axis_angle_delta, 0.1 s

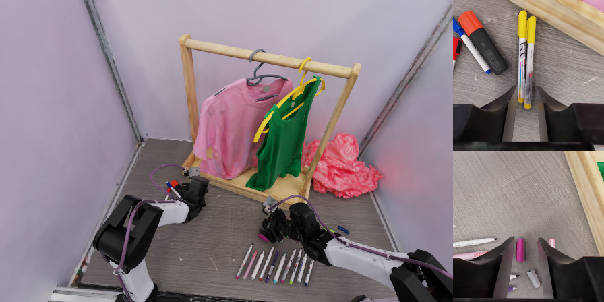R 274 -61 75, 48 70 -53, 84 -54 6, 32. L 394 219 33, 75 18 -63, 22 -97 -1, 28. Camera -104 59 864, 68 4 -73, 7 -100 1

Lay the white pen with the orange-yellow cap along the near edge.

right position: 0.0 0.0 0.0; rotation: -0.72 0.51 -0.47 0.1; gripper: 3.2
left position: 1.4 -1.0 1.3; rotation: -0.50 -0.75 -0.43 3.4; gripper: 2.8
